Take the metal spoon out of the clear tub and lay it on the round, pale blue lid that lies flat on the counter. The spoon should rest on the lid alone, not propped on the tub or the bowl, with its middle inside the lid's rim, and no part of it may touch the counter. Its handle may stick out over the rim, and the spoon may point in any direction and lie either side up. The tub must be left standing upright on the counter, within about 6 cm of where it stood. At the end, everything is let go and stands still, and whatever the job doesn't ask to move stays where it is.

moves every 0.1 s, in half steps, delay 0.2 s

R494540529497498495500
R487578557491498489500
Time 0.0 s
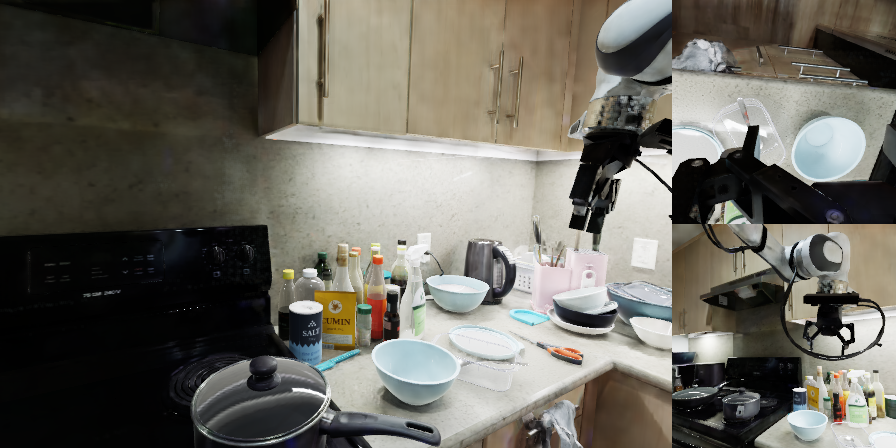C506 R606521391483599500421486440088e633448274

R479612589492494486500
R470628613495492484500
R463636626499488487500
R461636630500488488500
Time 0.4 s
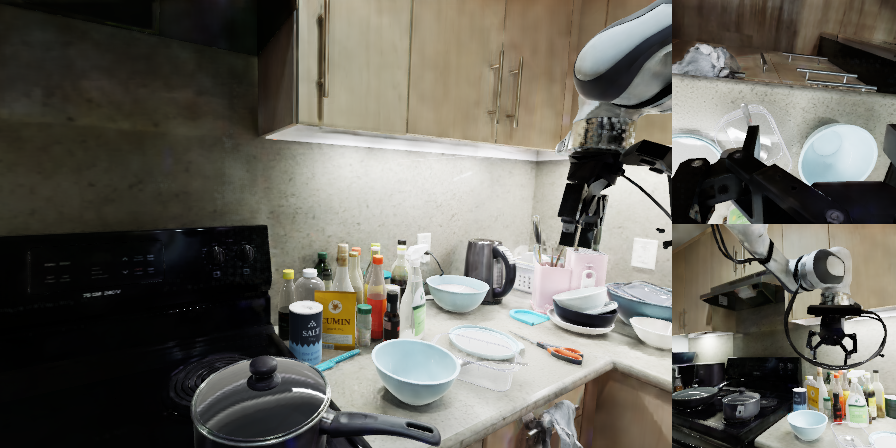C506 R604534398489599496421488440088e628449283

R462638627501486490489
R464640624503486489489
R464636616504486491480
R465632609507486491489
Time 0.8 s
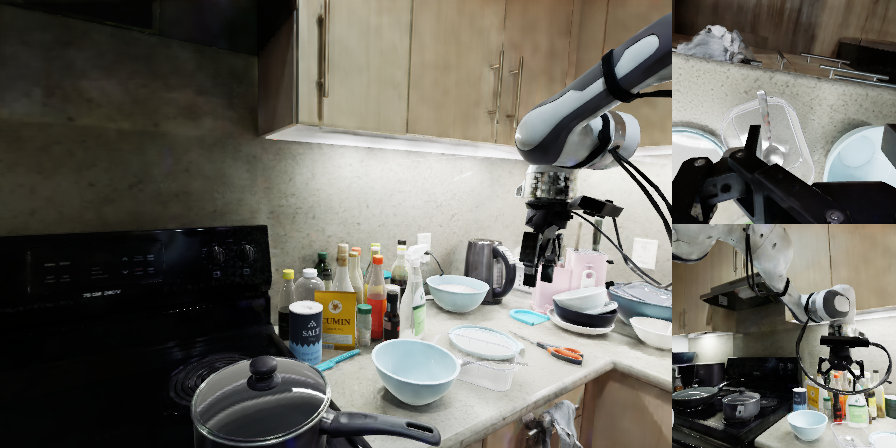C506 R599556414495600495424493435077e617454302

R468614596506486494485
R471598585507488496495
R476570570506490499495
R479550559508494502500
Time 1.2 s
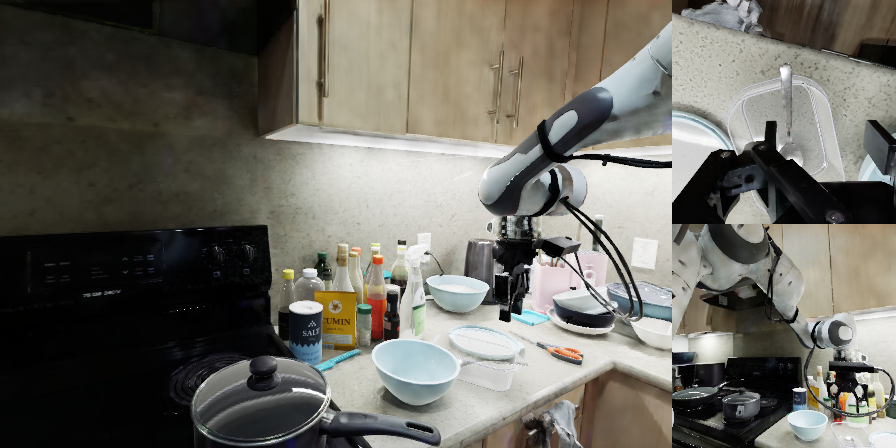C506 R595576426501600496428498431060e609463317

R484528544507496503500
R488514535506496506500
R492502526506496506500
R493498520503498505500
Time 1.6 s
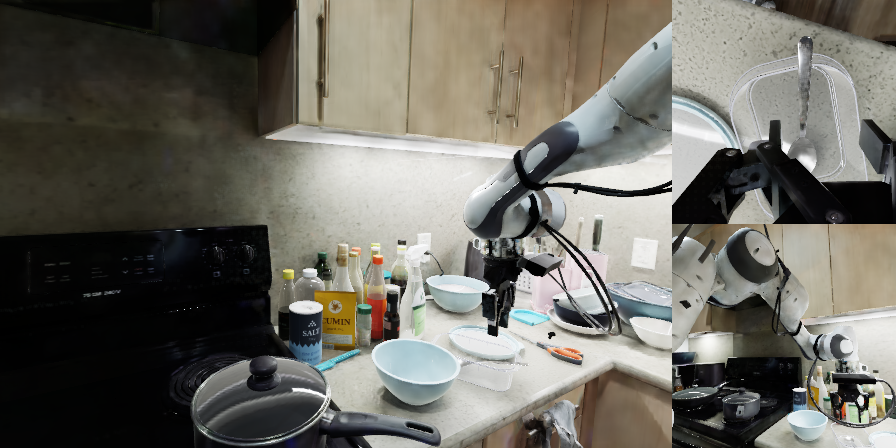C506 R593583431502600498429500430060e606469323

R495496515503498505500
R494498513
R493498511
R493498511
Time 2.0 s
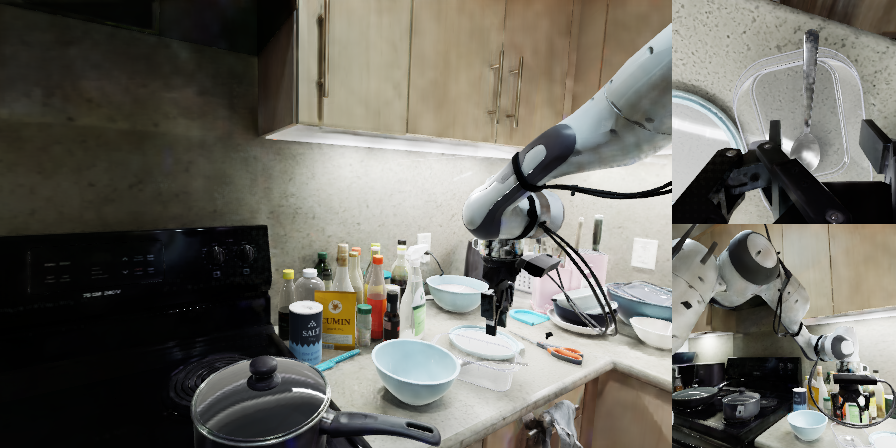C506 R593583432502600499429501430060e606469324

R494498510
R498500508
R499502505
hold
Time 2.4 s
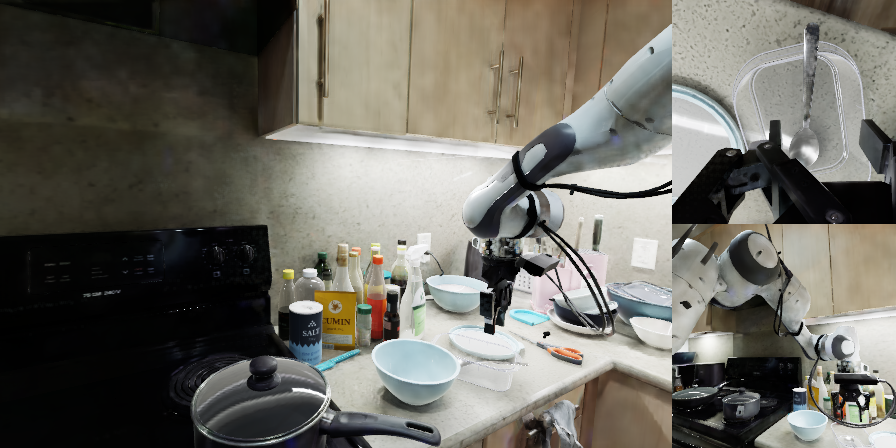C506 R593583433500600500430500429060e606469324

hold
hold
hold
hold
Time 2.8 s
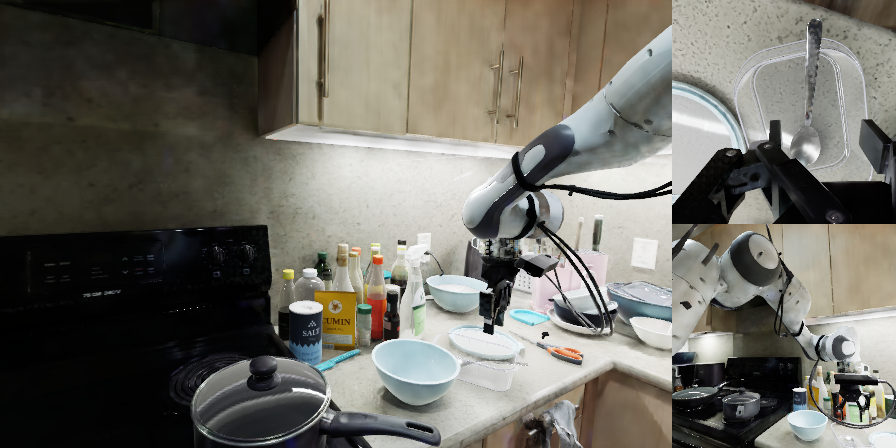C506 R592583434500600500430500429060e606470325

R502544492496500498476
R504588486492498495476
R499608491495496496479
R496612500499494498488
R494588506
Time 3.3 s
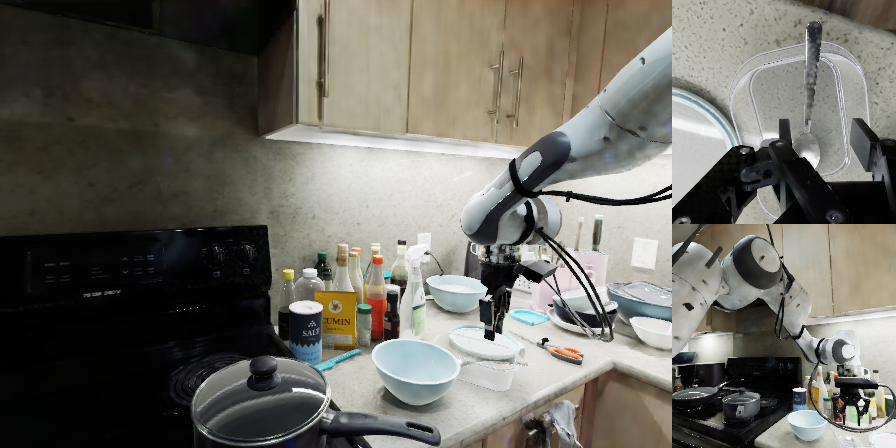C506 R592591433501600498430499428038e605473327

R495562508504498502500
R496532509
R496514509
R497502507
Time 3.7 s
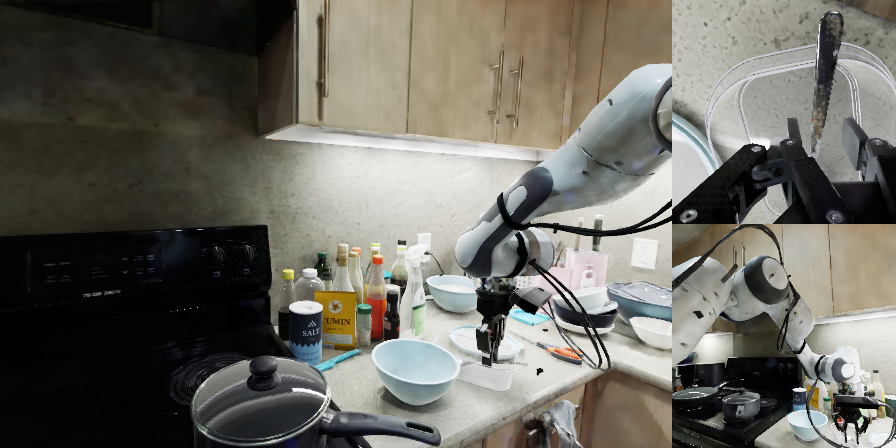C506 R591604433501600499431500427036e603478331

R498498504
R498500501501498502488
R500500500501498502488
R500502500501500502467
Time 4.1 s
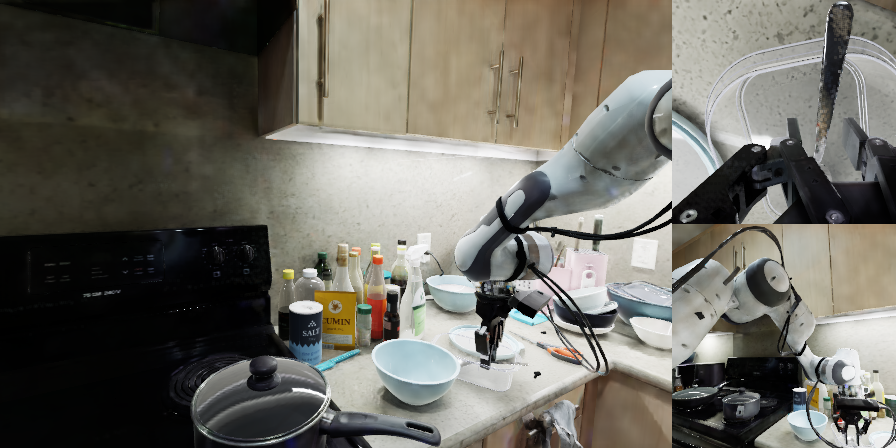C506 R591604434500600499431500427033e603479332

R500502500500500500476
R498494501503500501477
R495484503503500501487
R495462503504500502491
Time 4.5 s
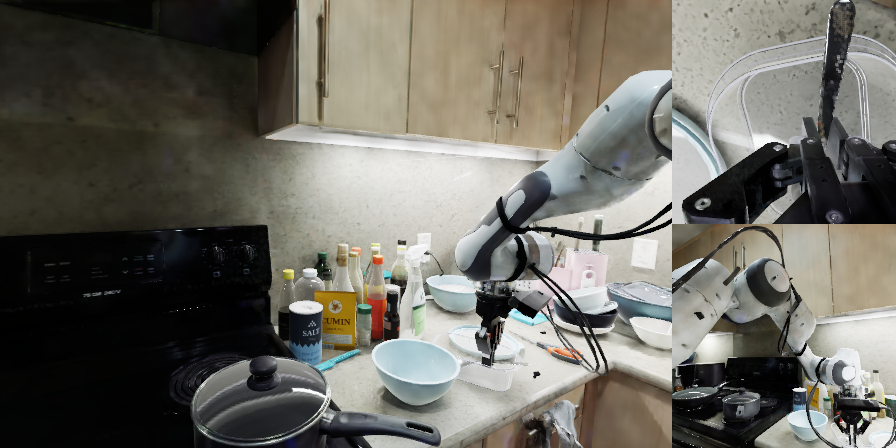C506 R591604435500600500432500427009e603479332

R495440503504500502491
R494412510507500503491
R495392515508498505491
R514392538510498508491
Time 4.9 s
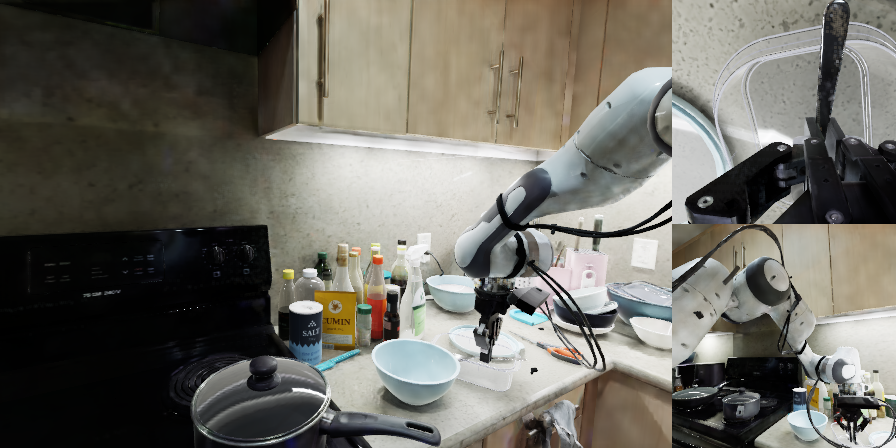C506 R590600437499600503432501427009e604477331

R532400558511498510491
R559432579509498511491
R572464594508498514491
R578504600506498518491
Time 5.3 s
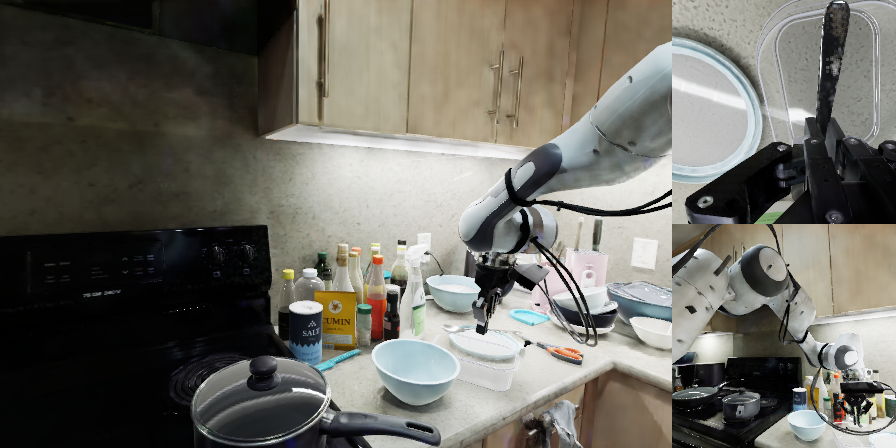C506 R593585447494599512432505427009e607476331

R577538603506498518491
R569562596506498518491
R559574591507498519491
R540572572505498516491
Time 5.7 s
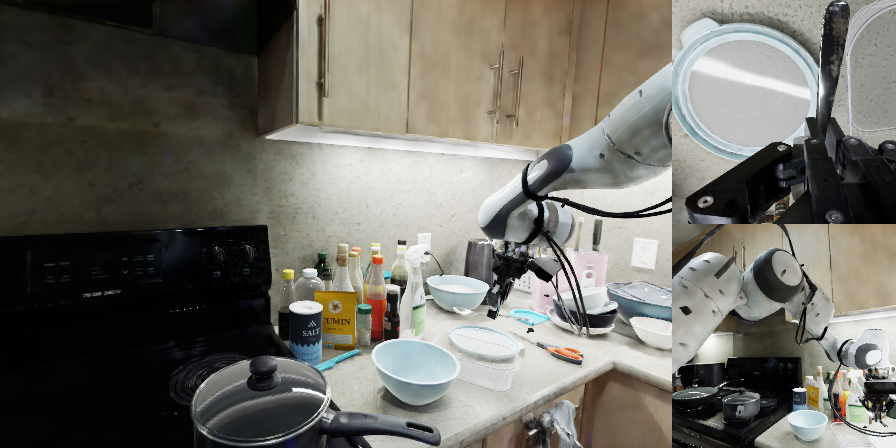C506 R607587461485597518431503427009e614482337

R527566558504498511491
R511550542504498507491
R499534531
R493518523
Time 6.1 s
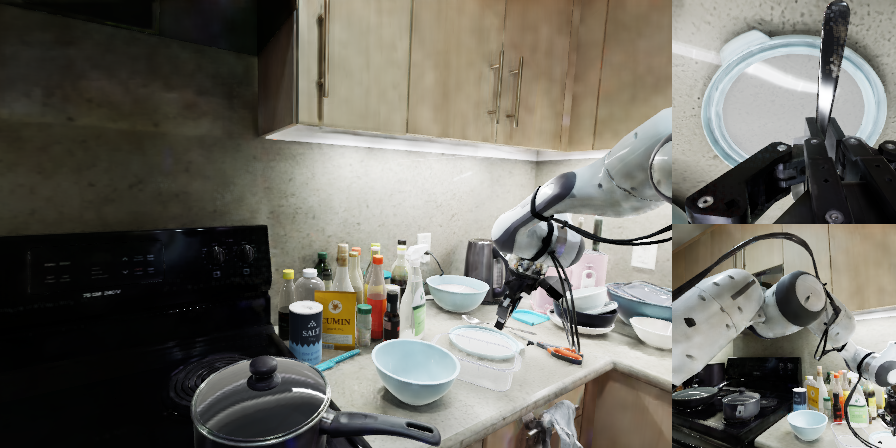C506 R614598469478596519431499427009e620492345

R491506517
R491498512
R493496509
R494496506
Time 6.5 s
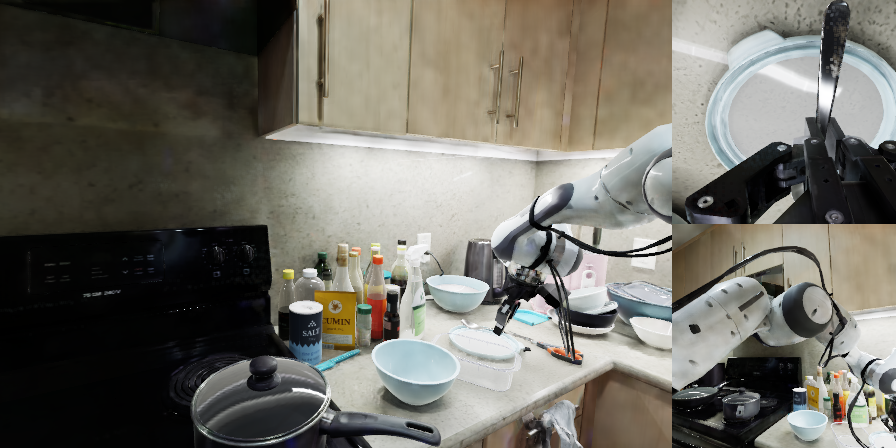C506 R614601471478595520432499427009e621496347

R496498505
R495498503
hold
hold
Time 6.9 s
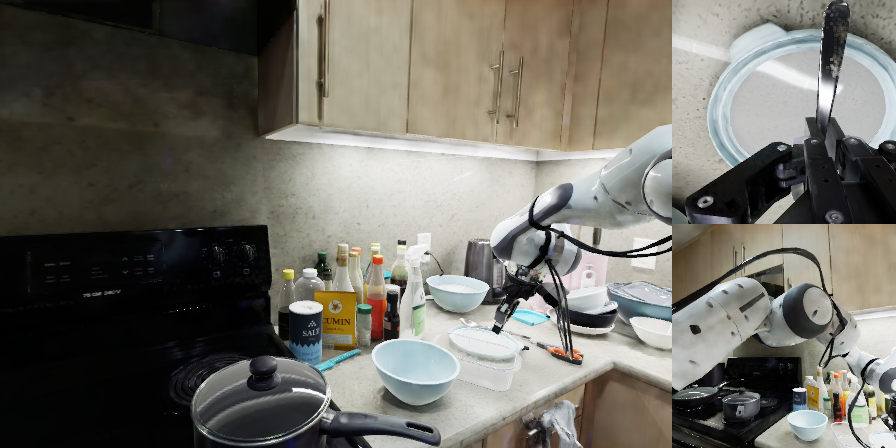C506 R614600472477595521432500427009e621497347

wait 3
R503516501
R507532503
R507544503
R507548503
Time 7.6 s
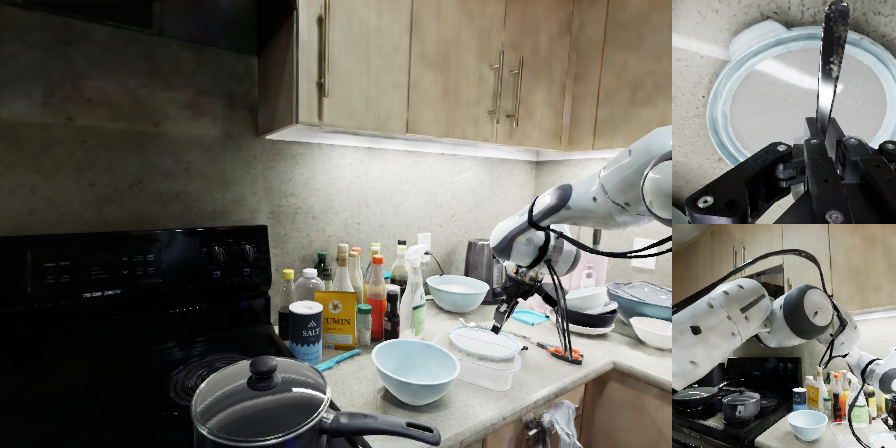C506 R614602472477595520432500427009e621498348

R506538506
R505528509
R503514510
R502506508
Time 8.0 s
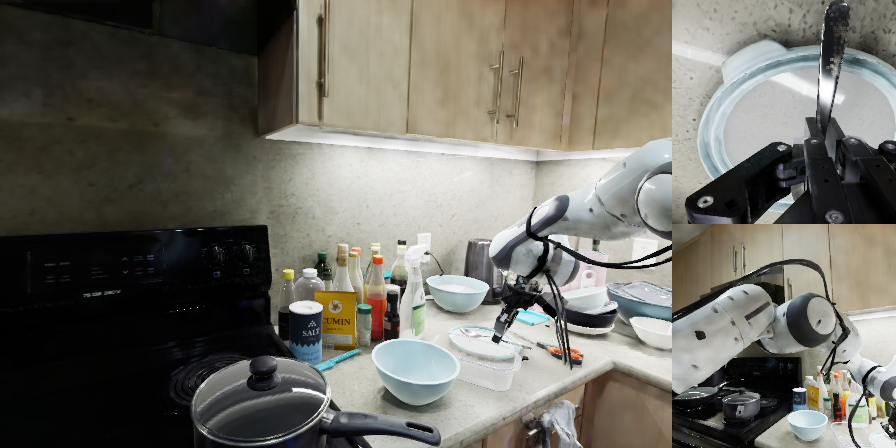C506 R614609471477596519432499426009e621501349

R502502508504502500519
R501500506504502500519
R503500505504502500529
R502500503503502501520
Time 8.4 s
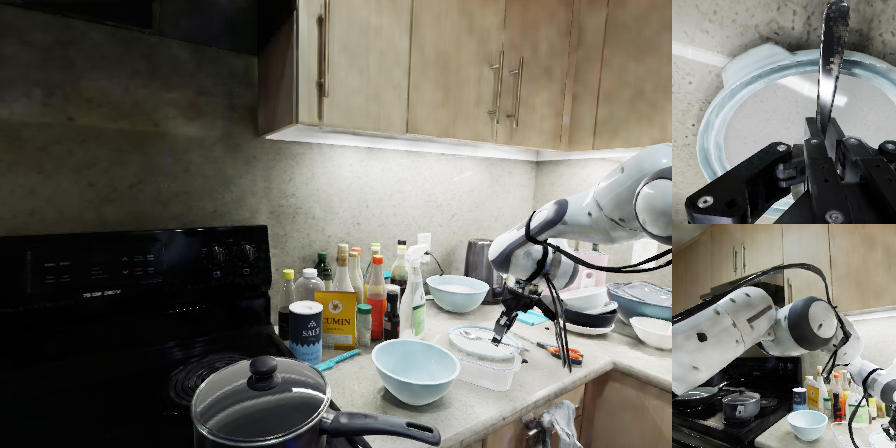C506 R614609472477595520432499427018e621502349

R503486501502500499515
R503474498500500500506
R501444495498500497527
R501416490494500494523
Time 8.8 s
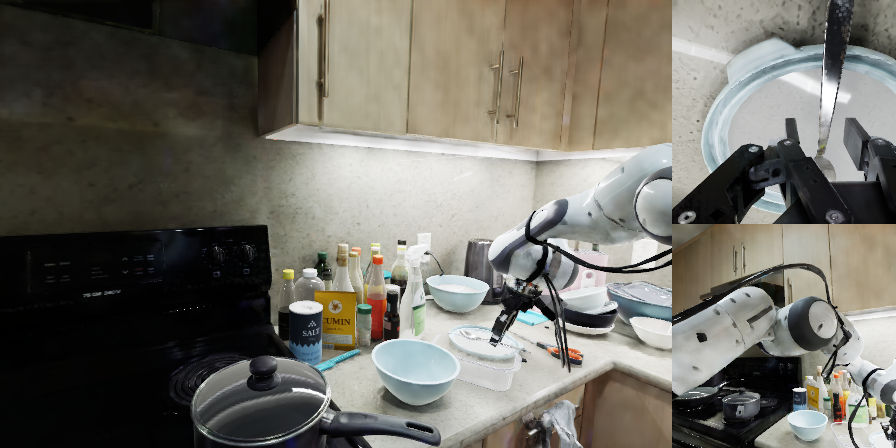C506 R614609473477595521432500427043e621502349

R502390476489500490540
R505376462485500486534
R509382448482502485525
R511394440481504483516
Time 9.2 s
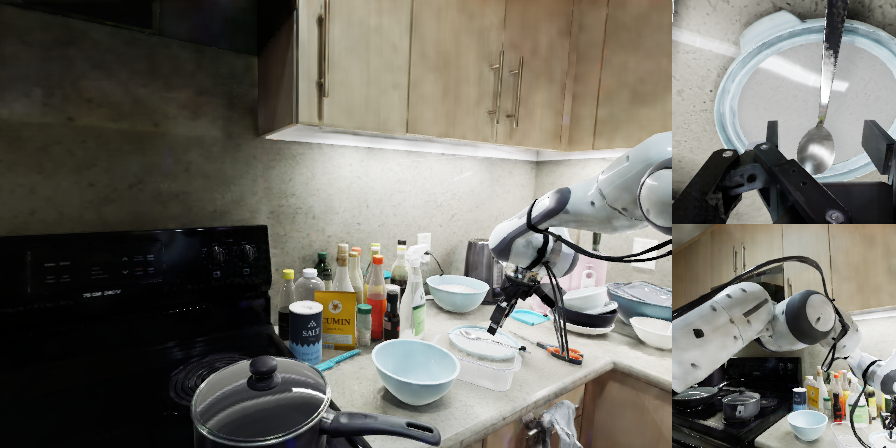C506 R614597474478595521433501426072e621497347

R513422436482504485507
R514444434483506487500
R515470442487506489500
R515486451488506491500
